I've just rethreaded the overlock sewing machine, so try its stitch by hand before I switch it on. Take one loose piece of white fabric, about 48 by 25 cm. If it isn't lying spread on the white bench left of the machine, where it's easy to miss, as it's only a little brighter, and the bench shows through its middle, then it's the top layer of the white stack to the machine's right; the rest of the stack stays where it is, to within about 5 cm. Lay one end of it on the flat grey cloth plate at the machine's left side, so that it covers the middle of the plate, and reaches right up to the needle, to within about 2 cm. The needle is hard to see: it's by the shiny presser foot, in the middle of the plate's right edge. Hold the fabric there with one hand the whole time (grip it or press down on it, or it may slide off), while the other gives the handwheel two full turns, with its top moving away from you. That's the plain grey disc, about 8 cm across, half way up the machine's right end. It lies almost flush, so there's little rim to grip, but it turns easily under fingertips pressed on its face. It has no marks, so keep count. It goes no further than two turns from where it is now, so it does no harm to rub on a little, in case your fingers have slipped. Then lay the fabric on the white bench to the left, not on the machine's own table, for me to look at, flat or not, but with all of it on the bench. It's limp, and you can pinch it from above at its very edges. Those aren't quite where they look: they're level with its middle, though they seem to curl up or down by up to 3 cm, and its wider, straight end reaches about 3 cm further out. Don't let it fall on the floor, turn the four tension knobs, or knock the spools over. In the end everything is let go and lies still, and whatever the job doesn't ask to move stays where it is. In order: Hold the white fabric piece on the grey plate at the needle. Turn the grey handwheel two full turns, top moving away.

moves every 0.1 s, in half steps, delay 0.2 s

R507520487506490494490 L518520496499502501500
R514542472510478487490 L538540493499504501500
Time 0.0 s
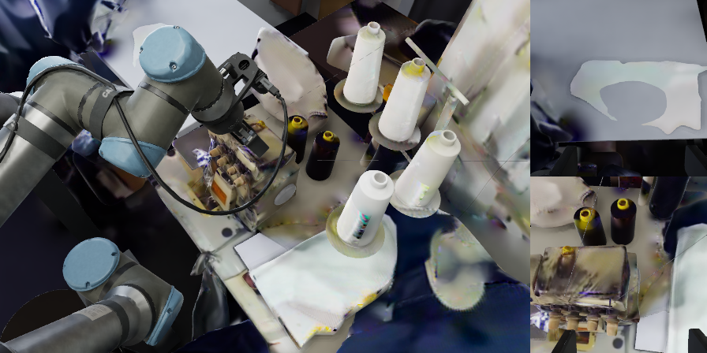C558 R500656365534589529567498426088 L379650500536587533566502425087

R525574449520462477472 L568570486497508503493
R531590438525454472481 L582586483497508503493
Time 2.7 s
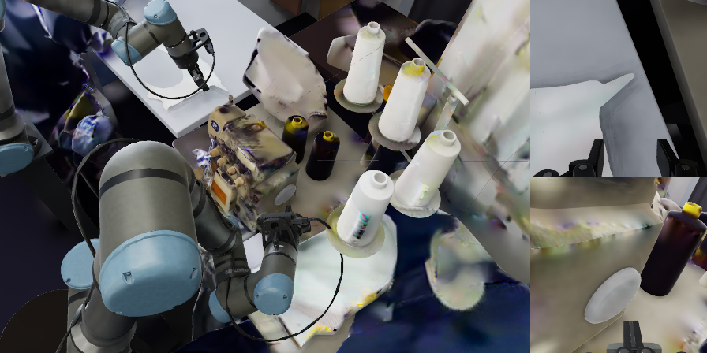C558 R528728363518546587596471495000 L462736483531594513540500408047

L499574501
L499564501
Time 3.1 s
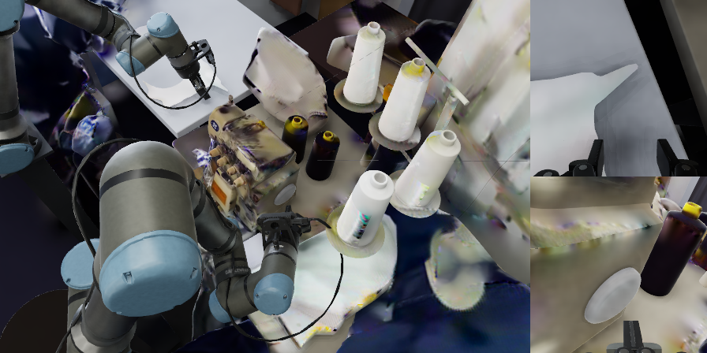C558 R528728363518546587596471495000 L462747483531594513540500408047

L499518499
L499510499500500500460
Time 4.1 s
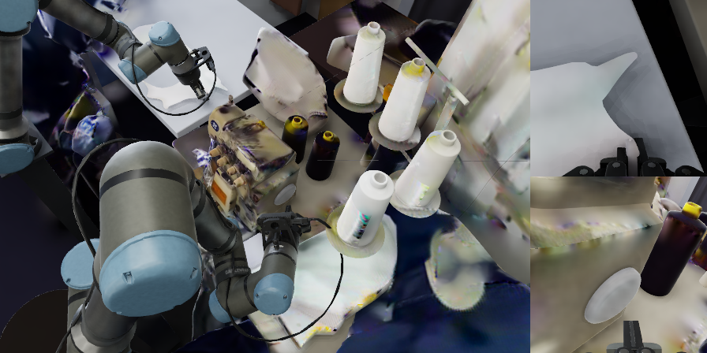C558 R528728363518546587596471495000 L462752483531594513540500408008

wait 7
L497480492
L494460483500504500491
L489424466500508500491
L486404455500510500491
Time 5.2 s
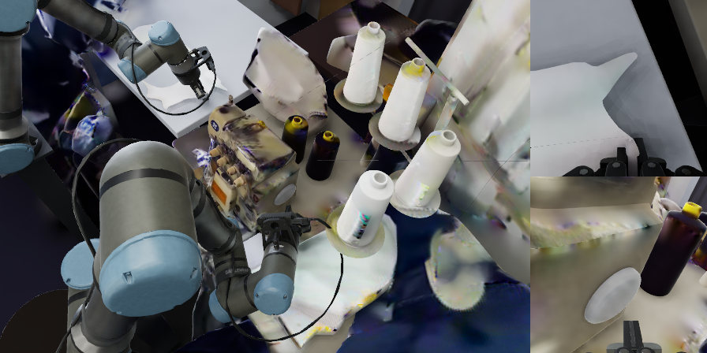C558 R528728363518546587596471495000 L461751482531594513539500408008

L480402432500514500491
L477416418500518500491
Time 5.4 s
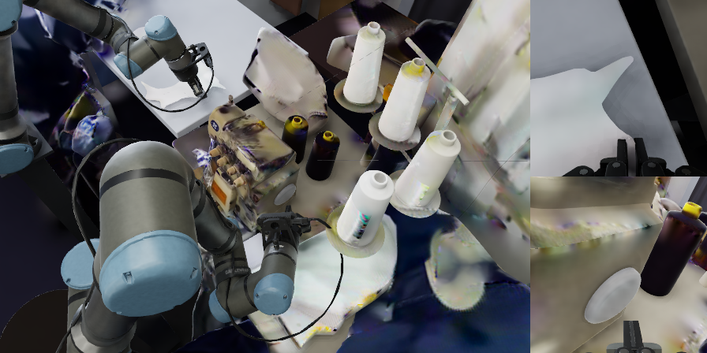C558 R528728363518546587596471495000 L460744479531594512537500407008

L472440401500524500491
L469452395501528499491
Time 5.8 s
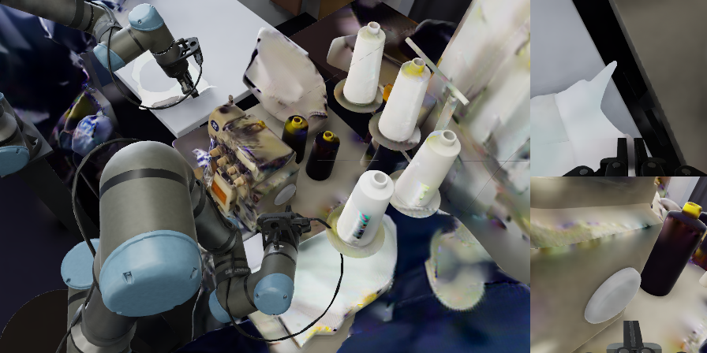C558 R528728363518546587596471495000 L455730463533594508525500403009

R493536524 L472476387500526500491
R492542528 L476482385501528499491
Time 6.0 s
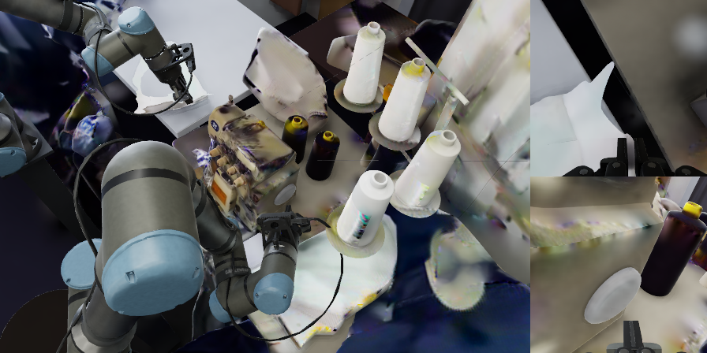C558 R528728364518546587596471495000 L452727453533594505516500401009

R493538527 L489496387500520500491
R494528520 L496504391499514499491
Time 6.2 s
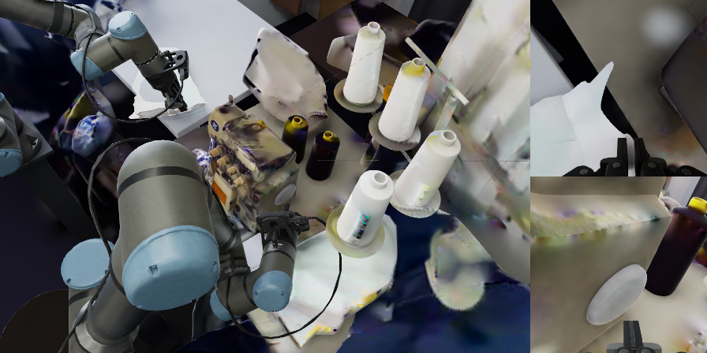C558 R528732367518546587596471495000 L450725443534594503508500400009

R496514513 L508518395500510500491
R494506508 L514524398500510500491
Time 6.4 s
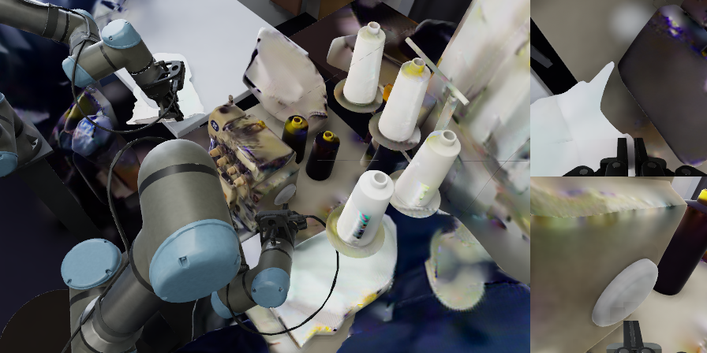C558 R527735369518546587596471495000 L449724433534594500501500400009

R494500506 L524524419500506500491
R494500506 L528518441
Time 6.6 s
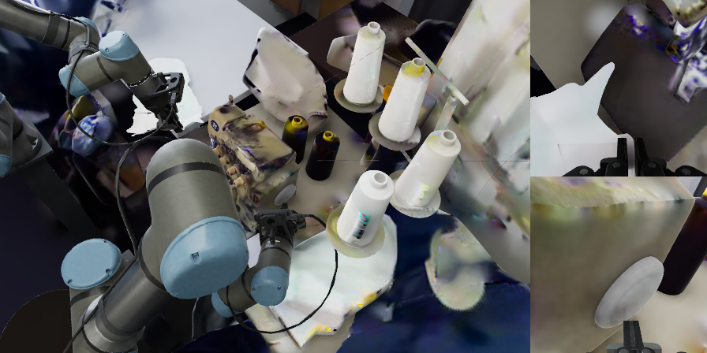C558 R527736370518546587596471495000 L449726423534594499498500400009

R496500504 L528514463
R496500504 L525510469
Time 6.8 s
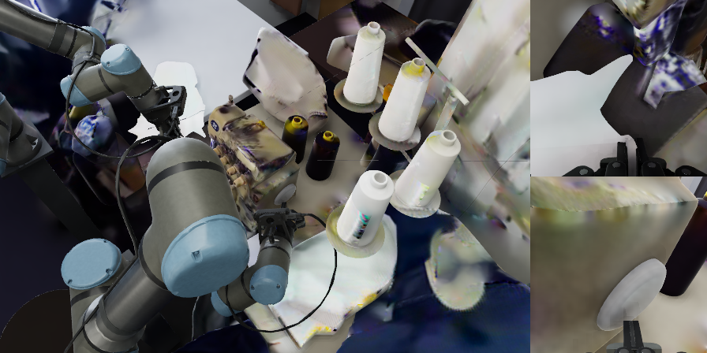C558 R526736371518546587596471495000 L451728416534594498496500400009

R496502501 L520506480
R497502503 L514504486
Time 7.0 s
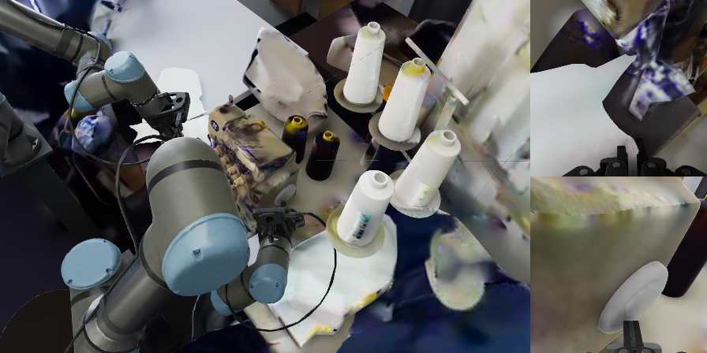C558 R526736371518546587596471495000 L454730412534594498496500400009

L508500494
L503500497
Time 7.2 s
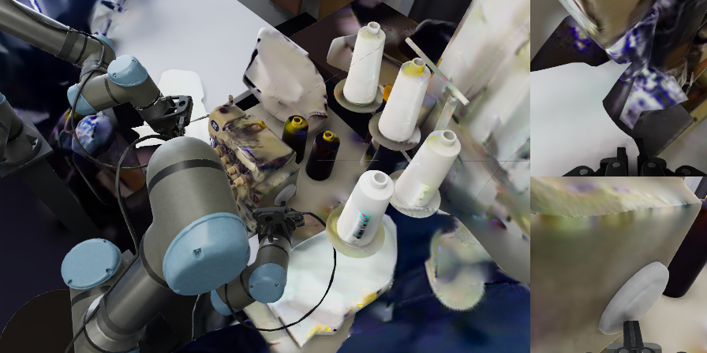C558 R526736371518546587596471495000 L455731410534594498496500400009

hold
hold
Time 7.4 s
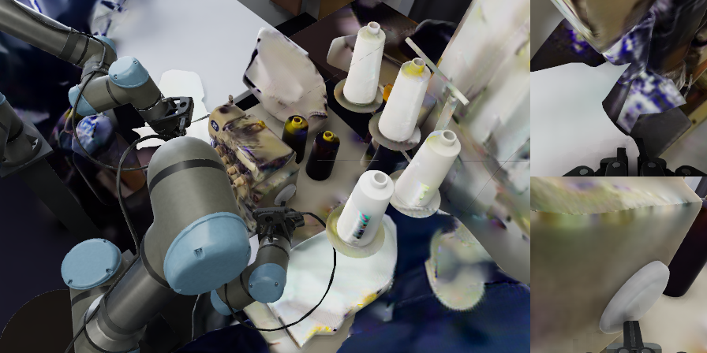C558 R526736371518546587596471495000 L456731410534594498496500400008

hold
hold
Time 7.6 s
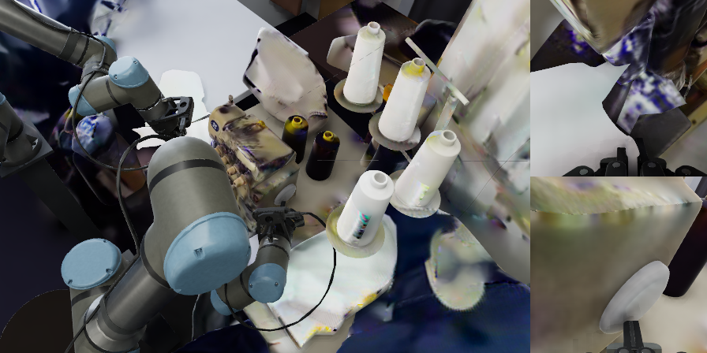C558 R526736371518546587596471495000 L456731410534594499496500400008

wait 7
R494496500
R492492497
R489484494
R487478493
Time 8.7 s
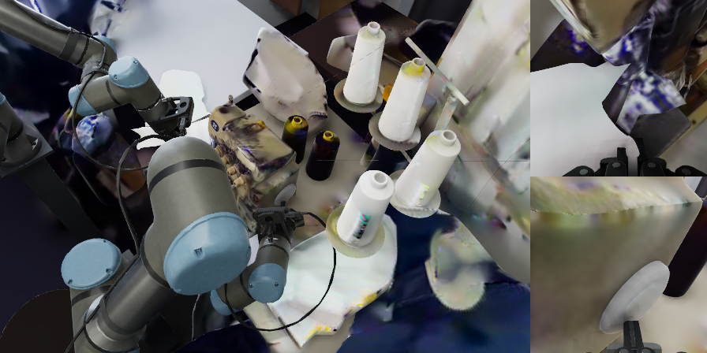C558 R526736371519546587596471495000 L456731410534594499496500400008

R492470497
R497466500
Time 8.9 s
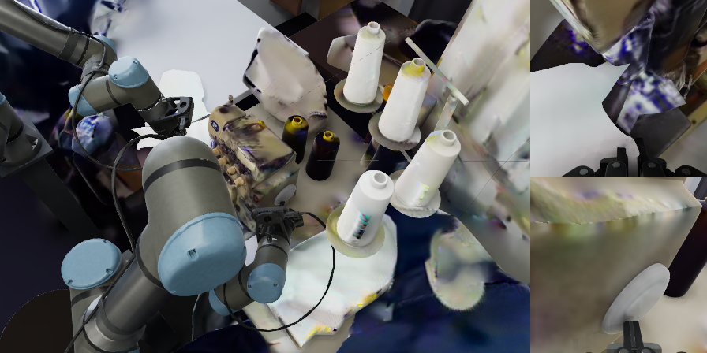C558 R525735371518546587596471495000 L456731410534594499496500400008

R504464507
R511466511
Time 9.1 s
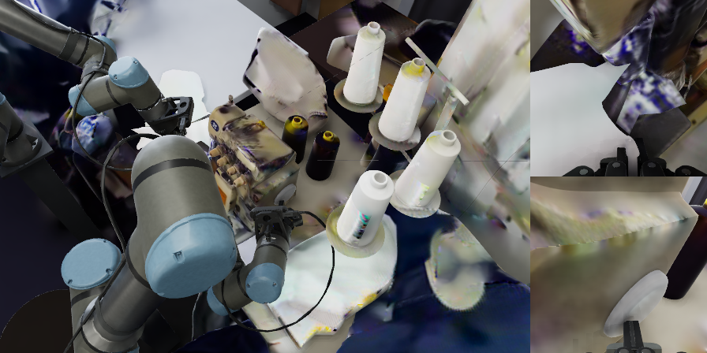C558 R525733370518546587596471495000 L456731410534594499496500400008

R518474518
R521480521
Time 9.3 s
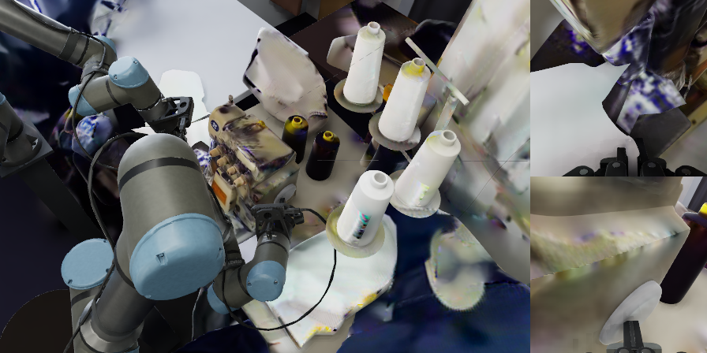C558 R525730371518546587596471495000 L456731410534594499496500400008

R525492523
R525500523
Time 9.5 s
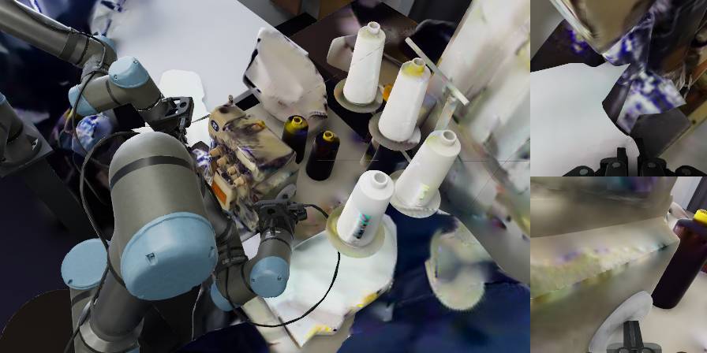C558 R527727372518546587596471495000 L456731410534594499496500400008

R524512521
R521520518
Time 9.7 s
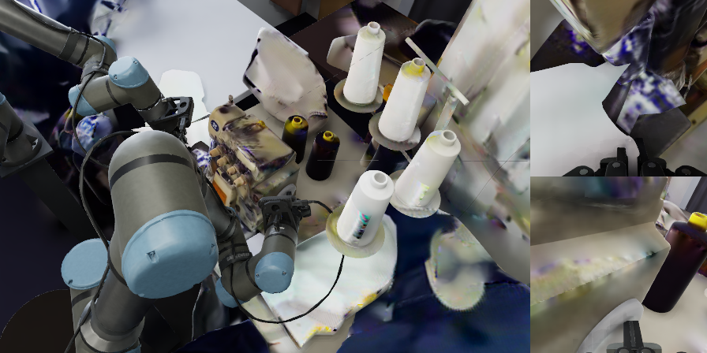C558 R530727374518546587596471495000 L456731410534594499496500400008

R513530513
R508534508
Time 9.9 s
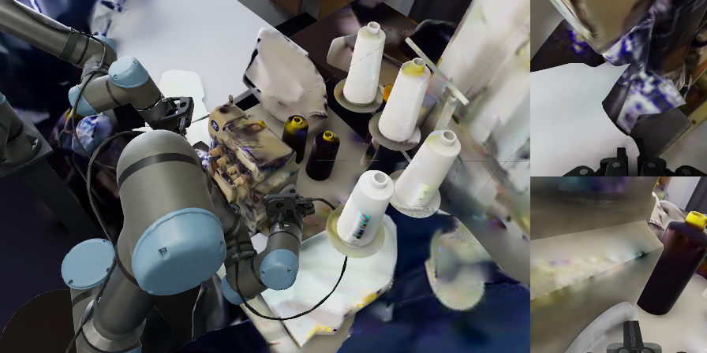C558 R532728376518546587596471495000 L456731410534594499496500400008

R499536501
R493534499
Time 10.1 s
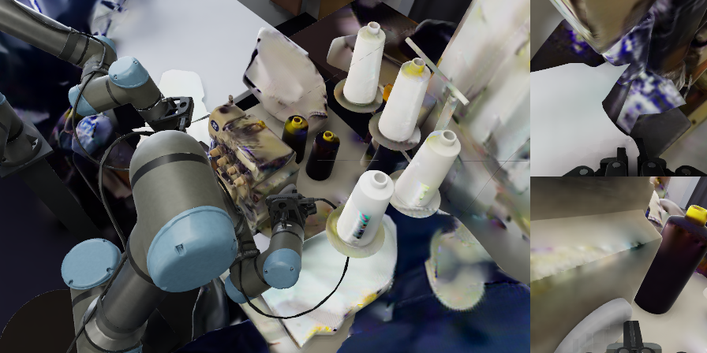C558 R533731377518546587596471495000 L456731410534594499496500400008

R483530492
R479526487
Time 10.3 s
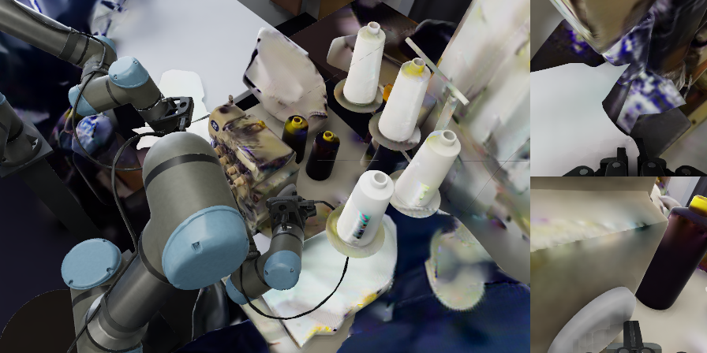C558 R534734377518546587596471495000 L456731410534594499496500400008

R472516483
R470510482
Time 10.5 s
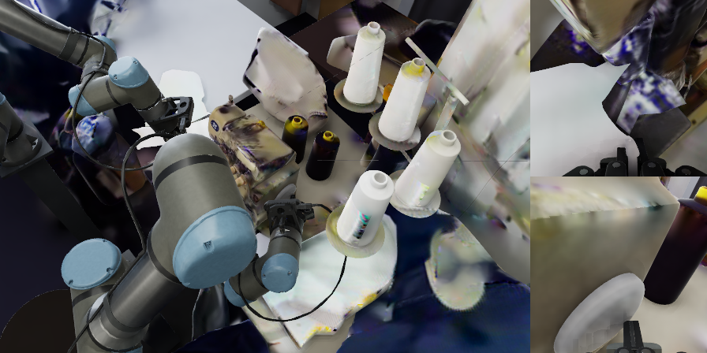C558 R532737376519546587596471495000 L456731410534594499496500400008

R469498480
R470490482
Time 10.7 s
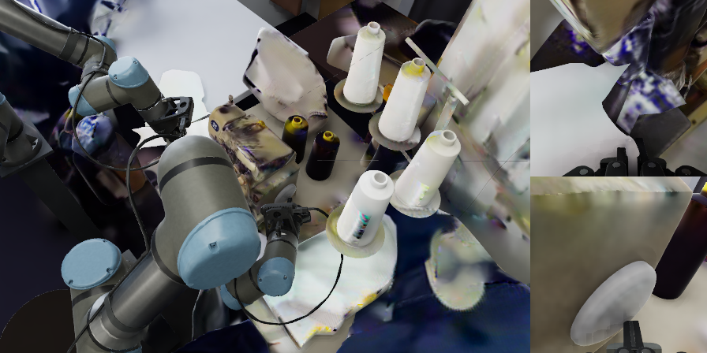C558 R530738375519546587596471495000 L456731410534594499496500400008

R473478482
R477472486
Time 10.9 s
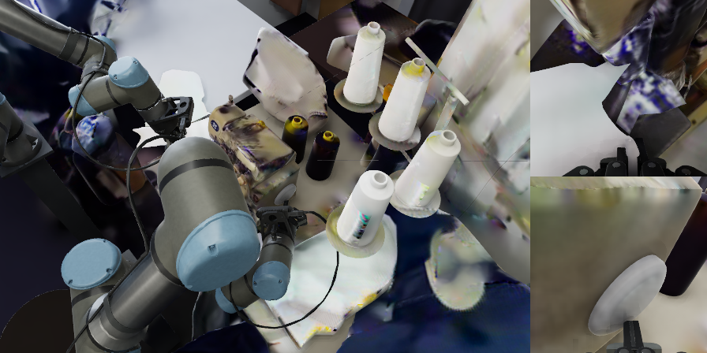C558 R528738373519546587596471495000 L456731410534594499496500400008

R486466492
R492464497
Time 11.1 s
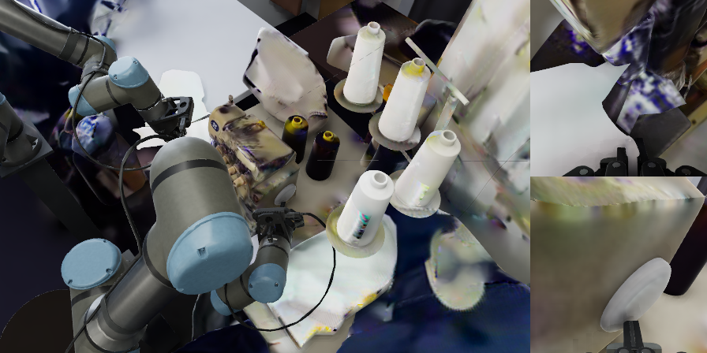C558 R526736371519546587596471495000 L456731410534594499496500400008

R500462503
R506464508
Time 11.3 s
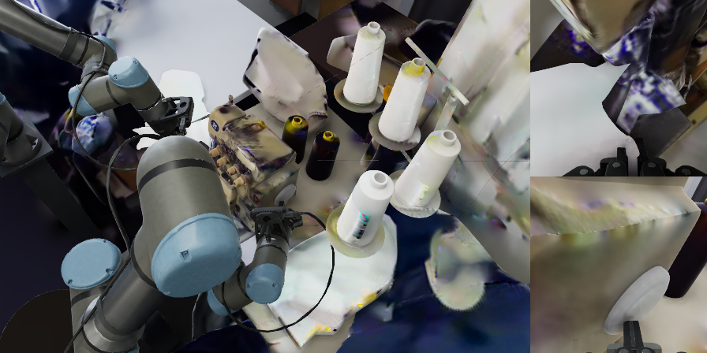C558 R525734370518546587596471495000 L456731410534594499496500400008

R514470514
R518476518
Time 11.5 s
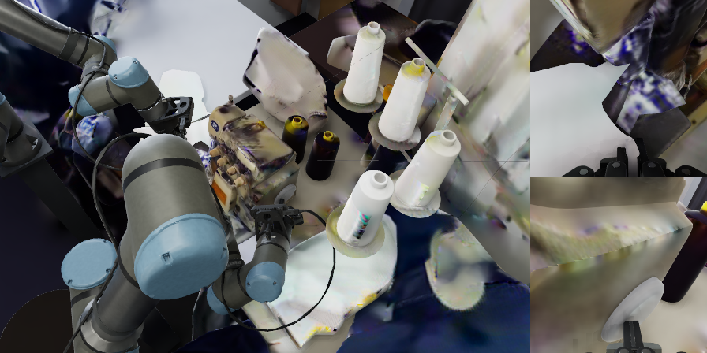C558 R525730370518546587596471495000 L456731410534594499496500400008

R523484523
R525492523
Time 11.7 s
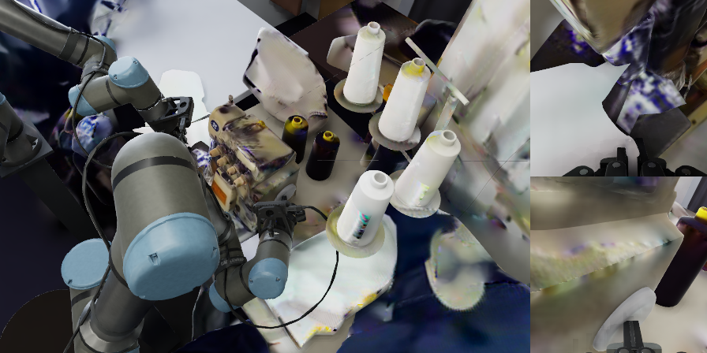C558 R526728372518546587596471495000 L456731410534594499496500400008

R525504523
R523514520
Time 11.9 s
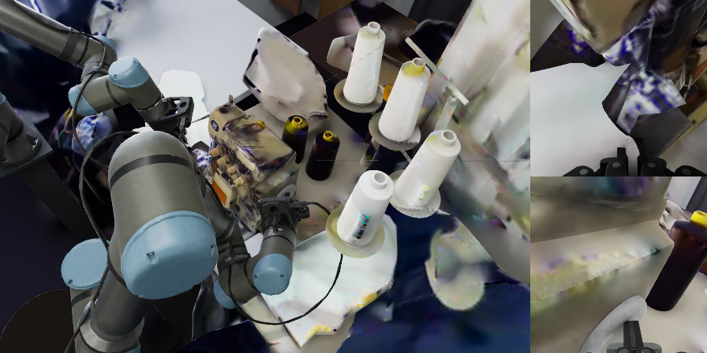C558 R529727373518546587596471495000 L456731410534594499496500400008

R517526517
R513530513
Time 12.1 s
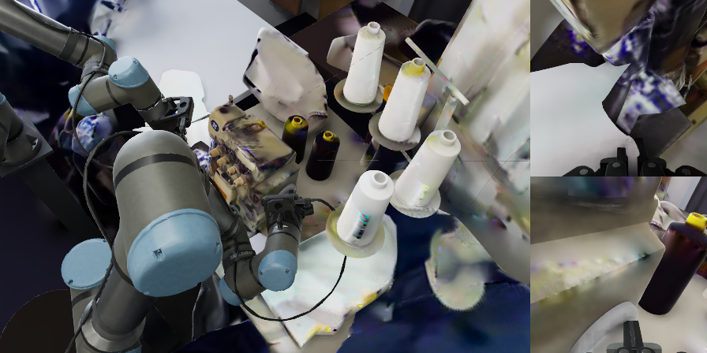C558 R531727375518546587596471495000 L456731410534594499496500400008

R504534507
R499534501
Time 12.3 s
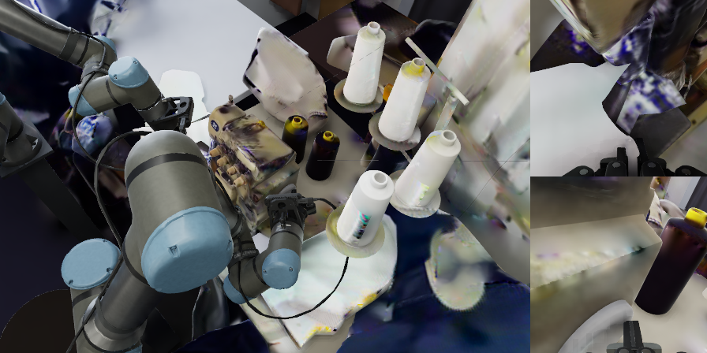C558 R533730377518546587596471495000 L456731410534594499496500400008

R490534496
R483532492
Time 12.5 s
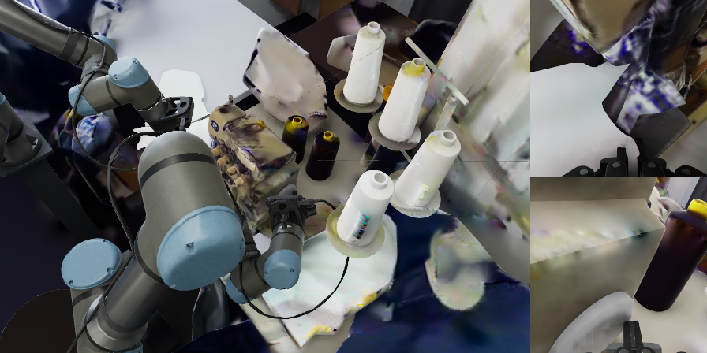C558 R534733377519546587596471495000 L456731410534594499496500400008

R476522484
R472516483
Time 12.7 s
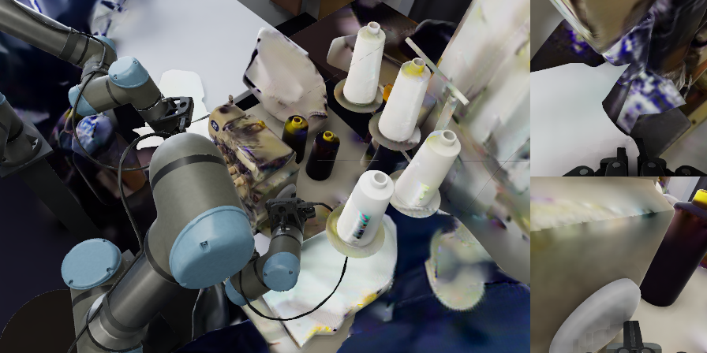C558 R533736377519546587596471495000 L456731410534594499496500400008

R469504480
R469498480
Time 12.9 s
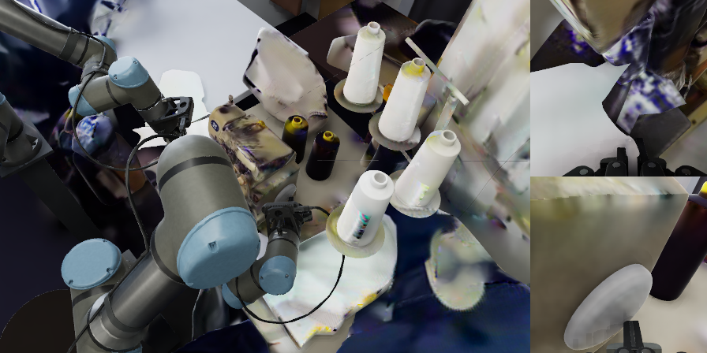C558 R531738375519546587596471495000 L456731410534594499496500400008

R475490483
R482484487
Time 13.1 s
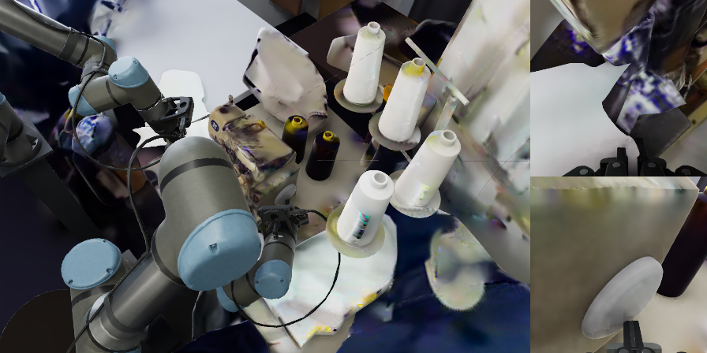C558 R529738373519546587596471495000 L456731410534594499496500400008

R492488494
R496492499
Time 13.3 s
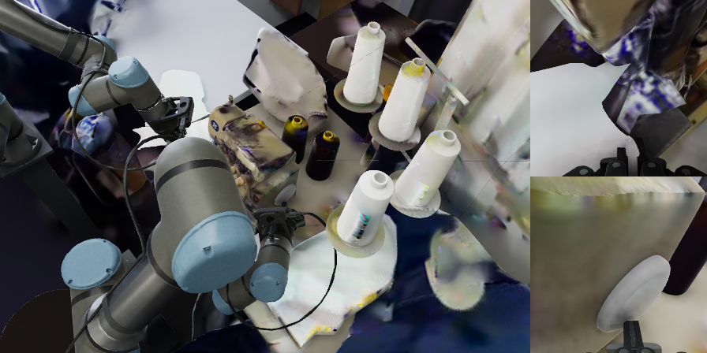C558 R527738372518546587596471495000 L456731410534594499496500400008

hold
hold
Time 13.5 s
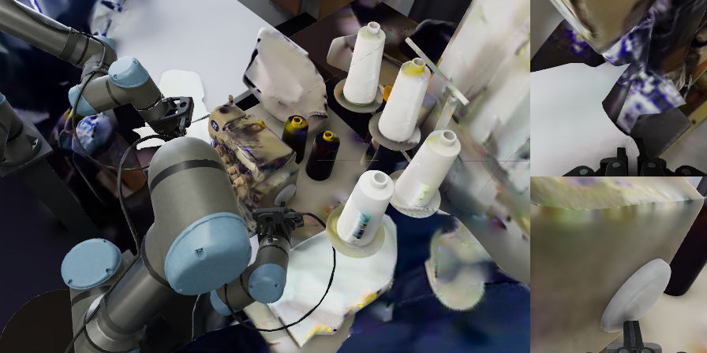C558 R526737371518546587596471495000 L456731410534594499496500400008

hold
hold
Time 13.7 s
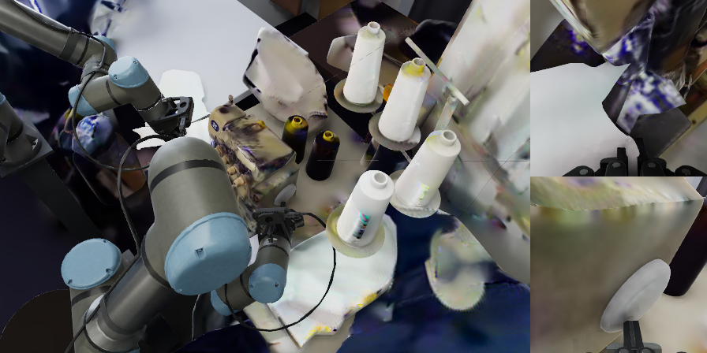C558 R526737371518546587596471495000 L456731410534594499496500400008

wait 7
R497494500
R494492500
R494488497
R494488497
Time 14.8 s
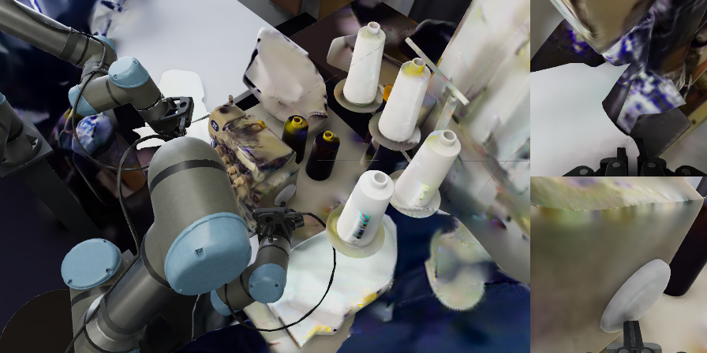C558 R526737371518546587596471495000 L456731410534594499496500400008

R494484497
R494484497
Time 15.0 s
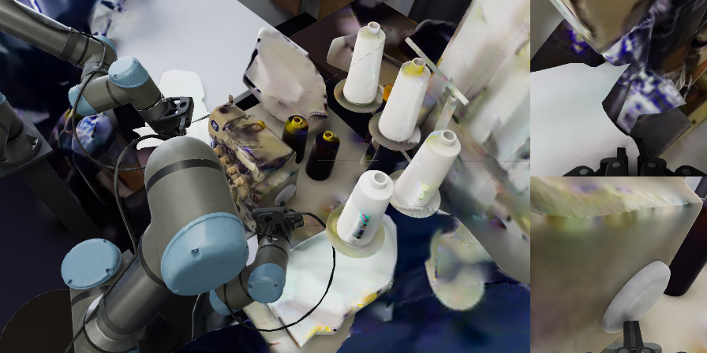C558 R526736371518546587596471495000 L456731410534594499496500400008

R494482497
R496484499
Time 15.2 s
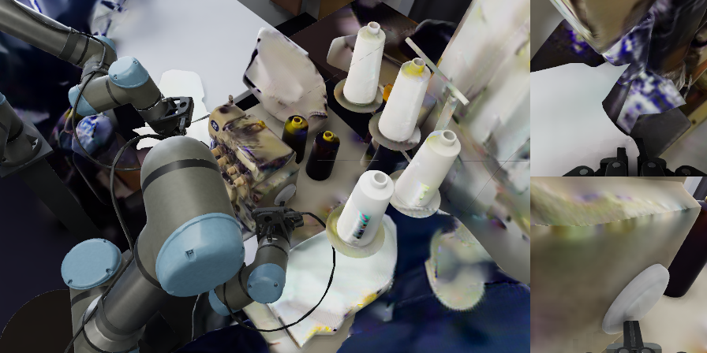C558 R525735371518546587596471495000 L456731410534594499496500400008

R497484500
R499484501
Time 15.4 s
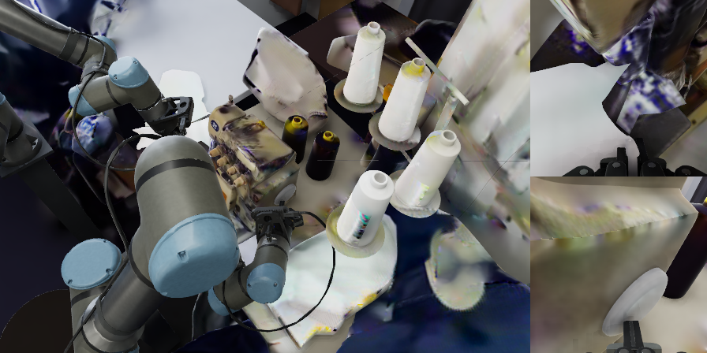C558 R525734370518546587596471495000 L456731410534594499496500400008

R500484500
R501486499
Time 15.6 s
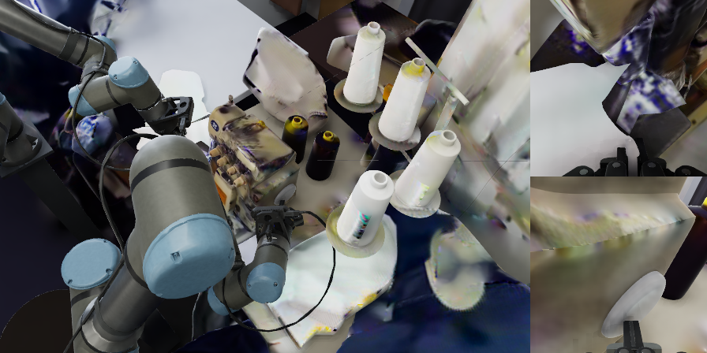C558 R525733370518546587596471495000 L456731410534594499496500400008

R504490496
R507492493
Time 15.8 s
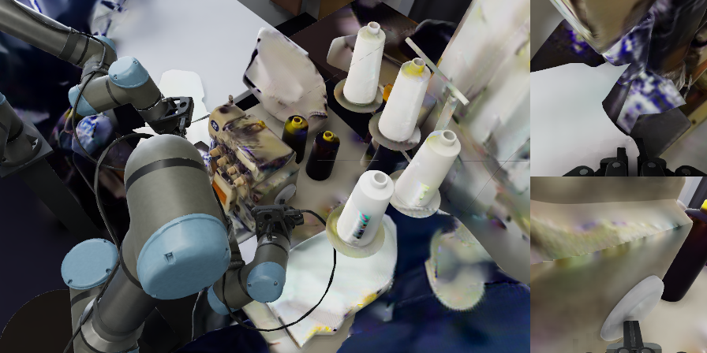C558 R525731370518546587596471495000 L456731410534594499496500400008

R507496493
R504496496
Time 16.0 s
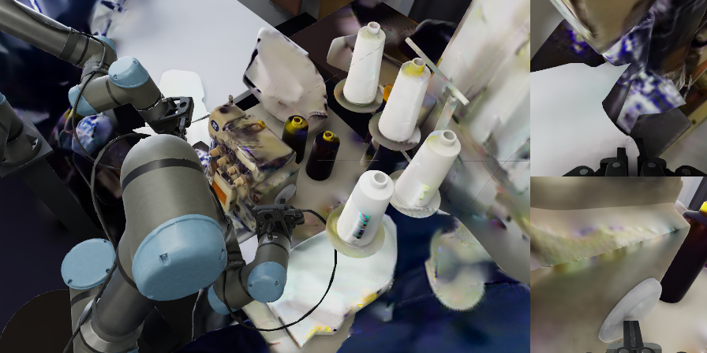C558 R525731370518546587596472495000 L456731410534594499496500400008

hold
hold
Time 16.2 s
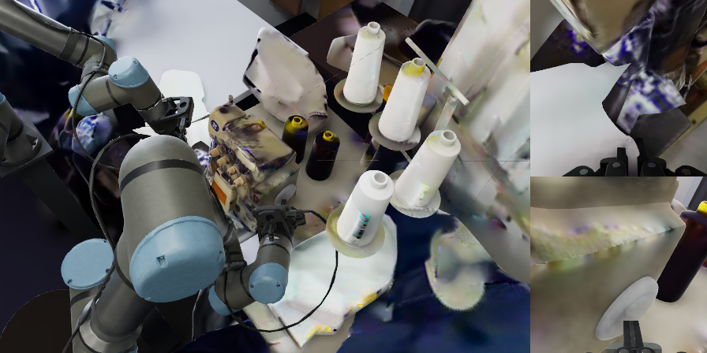C558 R526731370518546587596471495000 L456731410534594499496500400008

hold
R510498487 L496492516
R520498475 L489484531
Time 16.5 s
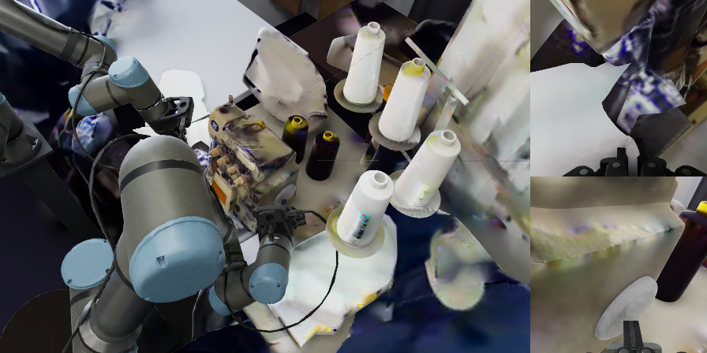C558 R526730369518546587596471495000 L456731410534594499496500400008

R508480455 L482474561
R490462445 L477470579
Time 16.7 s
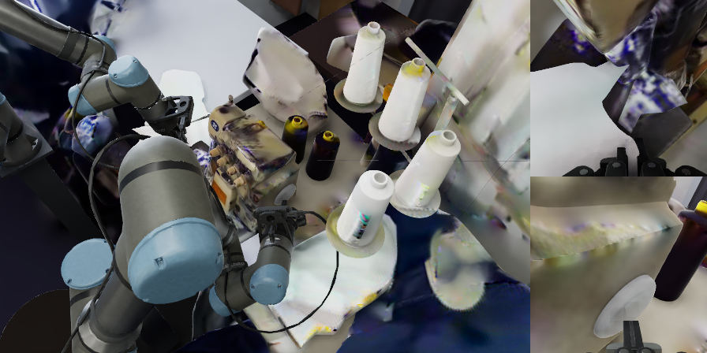C558 R527730368518546587596471495000 L455730411534594499496500400008

R466438443 L482478603
R456430451 L485490612
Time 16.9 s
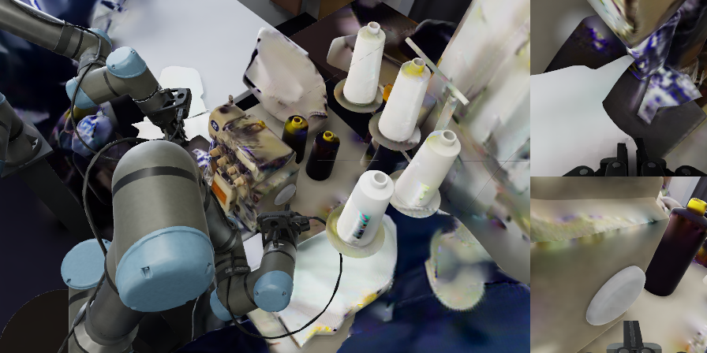C558 R528729364518546587596471495000 L454727417534594499496500400008

R453420456496508504531 L492506619
R459416456492518508531 L493510620
